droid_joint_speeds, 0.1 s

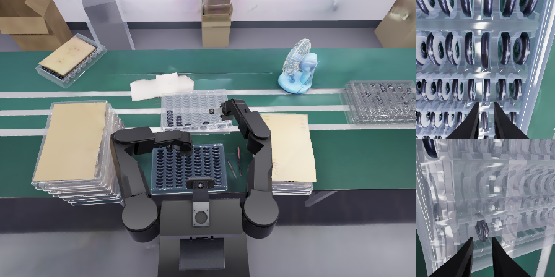R joints -74 10 87 -26 -15 53 14, 656 -144 106, 33 16 -93, 94 4 34, 20. L joints 75 -22 -111 82 -113 20 60, 427 74 74, 1 0 -100, 100 3 1, 15. Camera -145 -7 1360, 46 -3 -89, -4 -100 1

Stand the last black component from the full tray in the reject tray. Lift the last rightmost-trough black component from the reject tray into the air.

[0.03, -0.03, 0.04, 0.08, 0.04, -0.03, -0.10, 0.80, -0.07, 0.04, -0.03, -0.08, -0.07, 0.01, -0.08, 0.86]
